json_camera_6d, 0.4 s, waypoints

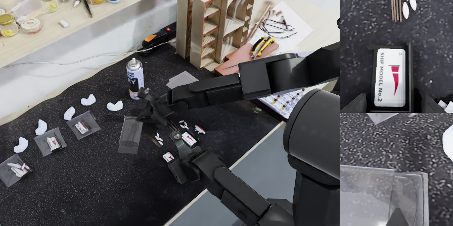R -102 22 1175, -81 39 44, 0 -74 67, 0. L 22 152 1071, -41 9 91, 79 -47 40, 47. Camera 920, 0 -66 -75
{"right": {"position": [-0.102, 0.022, 1.175], "rotation": [-0.590, -0.540, -0.600, 0.001, -0.744, 0.668], "gripper": 0.000}, "left": {"position": [0.022, 0.152, 1.071], "rotation": [-0.465, -0.877, -0.126, 0.786, -0.473, 0.398], "gripper": 0.047}}

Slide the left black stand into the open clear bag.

{"right": {"position": [-0.098, 0.024, 1.182], "rotation": [-0.609, -0.530, -0.590, 0.007, -0.747, 0.664], "gripper": 0.000}, "left": {"position": [0.019, 0.148, 1.068], "rotation": [-0.459, -0.879, -0.127, 0.786, -0.469, 0.403], "gripper": 0.046}}
